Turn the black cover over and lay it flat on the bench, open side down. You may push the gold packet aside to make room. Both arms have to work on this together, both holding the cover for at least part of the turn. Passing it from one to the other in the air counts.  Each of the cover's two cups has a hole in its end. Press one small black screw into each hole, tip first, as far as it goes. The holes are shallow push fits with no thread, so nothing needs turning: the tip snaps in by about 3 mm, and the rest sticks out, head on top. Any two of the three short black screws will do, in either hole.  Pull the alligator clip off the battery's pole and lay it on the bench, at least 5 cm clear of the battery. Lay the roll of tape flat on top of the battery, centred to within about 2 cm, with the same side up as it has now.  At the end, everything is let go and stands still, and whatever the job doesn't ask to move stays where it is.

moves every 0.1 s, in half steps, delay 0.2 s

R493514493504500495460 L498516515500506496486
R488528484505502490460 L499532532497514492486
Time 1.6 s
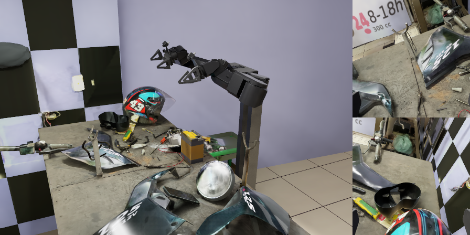C521 R467599740411533467458471586099e501594826 L507601636413536467478531592099e588594593

R469558466513502475460 L497568566488526481493
R457584447520502464475e469474439 L496594598480536472500e442480520
R448596445524504459491e468472431 L493606616472544471500e422472531
R448580452527504464500 L499602610467544474500
R448570452522506464500 L497596604472548478500
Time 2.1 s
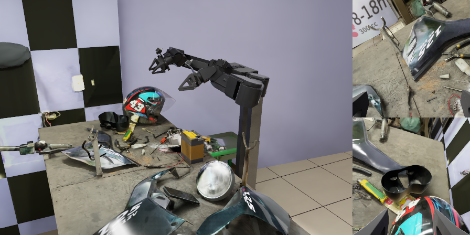C521 R462613733420553472452471583041e496592818 L505615648414545478498541591085e580595594

R447584453523508462500e469486422 L496610602477552475500
R448600452525508458500e470488415 L495616593489552471500
R444588457527508464500 L493612590495552470500e451534517
R444580453522510467500 L487604584503548467500e456536516
R444592453522510467500e476504395 L485604588510548463500
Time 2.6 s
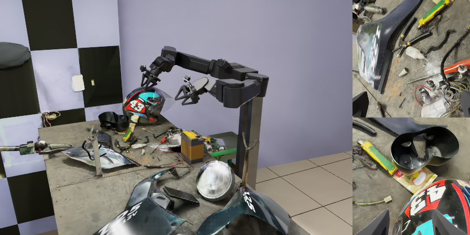C521 R451633721443581489443471577040e489589800 L504640674420560507547554570085e564598600

R447598451522510467500e482504386 L482600587516540459500
R439582453523512476500 L479594587517534456500
R441582452517512478500 L477590591515528460500
R443596456517514478500 L477594591512522459500
R454590472513512483500e500534396 L480586577507516467500
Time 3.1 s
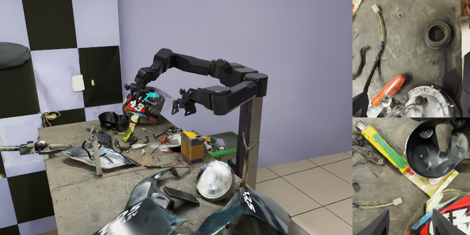C521 R441650709465593505438473574040e484590777 L504664696454579541585526547085e553607606

R460574483507510488500e506524416 L477576560502508477500
R467542504508508497500 L484554534501502487500
R477528508503508501500 L491538523501502494500
R496526505 L498518508
R504520500e501504487 L499508506
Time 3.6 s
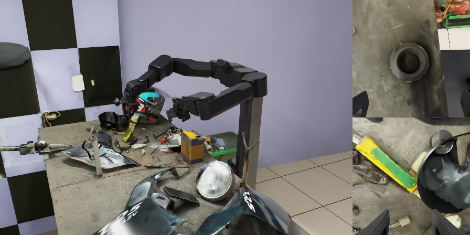C521 R431668702478596515439474575040e484597756 L500682713480584551594501535085e537618620

R504510495 L502504506
R502502496 L502502506
R500498496 L502502506
L502502506
L502502506
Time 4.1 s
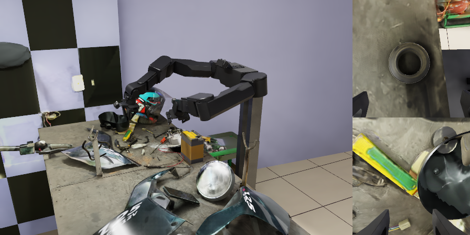C521 R431671703479596516439474575040e484599755 L500684713481584551594501535085e536619620

hold
hold
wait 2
R493502500 L498508504
R484504501499502503500 L494512509
R476520503 L486526516
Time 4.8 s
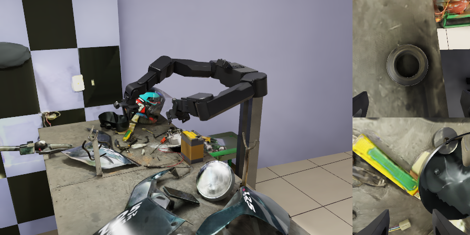C521 R431671702479596516439474575040e484599754 L500684714481584551594501534085e535619621

R474540507502500503500 L481534522
R477560512 L482542523
R485572514 L483544525
R490562514 L487536520
R490546511 L489530516
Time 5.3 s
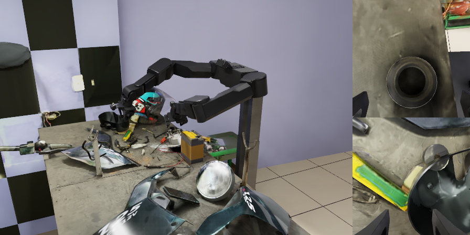C521 R425674702475596516440472575040e484602752 L497690719481584551594501534085e532623626

R495532508 L494520509
R499526506 L496514505
R504522502 L498506501
R505518504
R507516503
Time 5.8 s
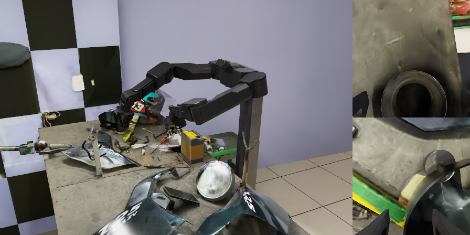C521 R422682704476596516441472575040e484607750 L495697722481584551594500534085e529627630

R506516501
R506516501
R505516504
R504514502
R503508501
hold
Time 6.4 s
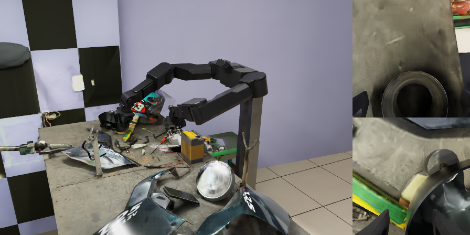C521 R423684704476596517440472575040e483608750 L495697722481584551594500534085e529627630

hold
hold
R500500500498502501460 L498500501500500500460
R500500500498500501460 L498500501500498500460
R503500501500500500475 L500498500500500500469
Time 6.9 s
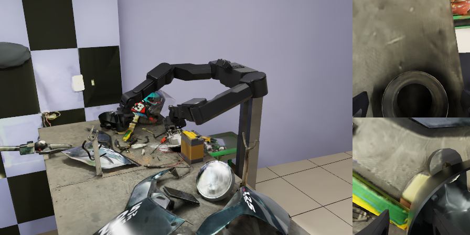C521 R423684704476596517440472575033e483609750 L495697722481584551594500534078e529627630

R501500502500500500494 L504498502499500498487
R501500502500500500495 L501500502500500500488
R500498500500500500495 L502498503502500499488
R500498500500500500495
hold
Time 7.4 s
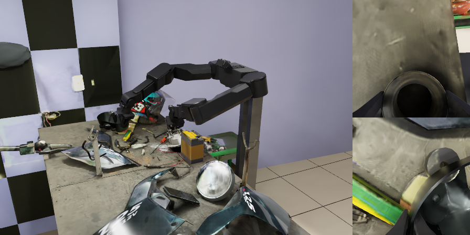C521 R422684704476596516441472575005e483609750 L494697723481584551594500534054e529627631

hold
R502492499 L502492499
R502486499 L502482499
R500472500 L504454491
R497456499 L505428482499498503490
R498430497492502505495 L511406446497494507490
R498412497487504509495 L522404408494490506490
R519400485476506511495 L534414381494486506490
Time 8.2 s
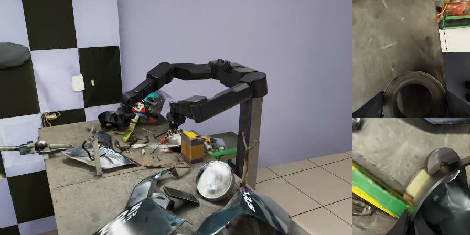C521 R425683704477596518439472574005e483608750 L497692723483584551594498534054e529625630

R539396473467506516495 L538420381497484507490
R564396459464502511495 L540428380498484504490
R575398454462504508495 L538432376498482504490
R575398454461506501495 L530436372499480506490
R577398458461506494495 L530438369500482504490
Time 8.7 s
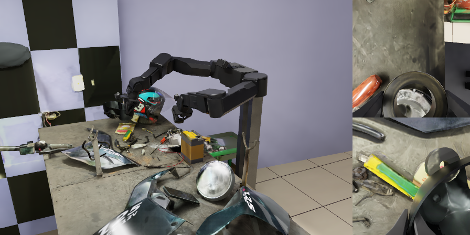C521 R432661700468595499450484585005e483595764 L505672695475586544589502546054e551610607

R572392464462508489495 L527444364502482503490
R571388469460506483495 L521448361502480503490
R568384476460504478495 L518456358502480503490
R563384484461502473495 L513460352503480505490
R560384490462500467495 L514472354504480502490
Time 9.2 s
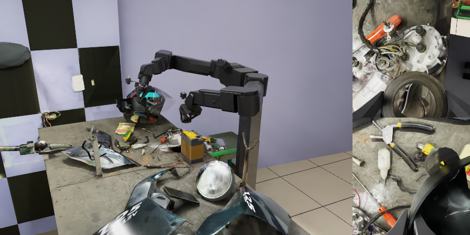C521 R451640690478593472457517589005e484591774 L514661666472586543584501554054e582603592

R562382494460498464495e496522535 L513480357502480503490
R559380500460496464495e494534532 L510496382502482503490
R559390500460494459495 L508508400502486503490
R558406506464494459495 L506524439501490502490
R555398508462494463495 L502532463500490500490
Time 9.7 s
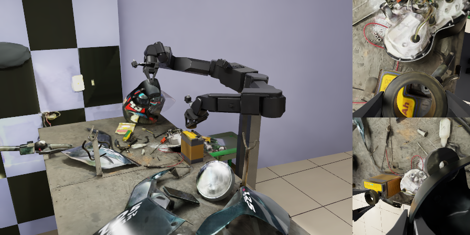C521 R469613688508582444468556576005e484594782 L519657637467584543579500561054e604603589

R545406507467496471495e488554489 L508534483
R537424502473500479495e487554473 L506526487
R540452484478496483495 L504518488
R534468486487494491495 L504514488
R514480496493498497495 L503508486
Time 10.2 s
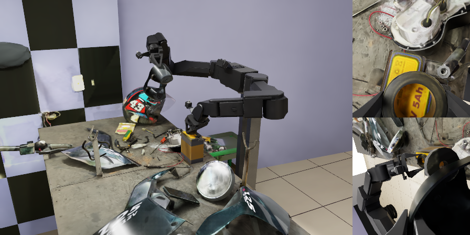C521 R480594689529560426485580559005e482603783 L519663633466584542578500563054e606605588

R504490500 L504506488
R506496498 L504506488
R504496500 L504506488
R504496500 L503506486
R503496498 L504506488
R503496498 L504504488
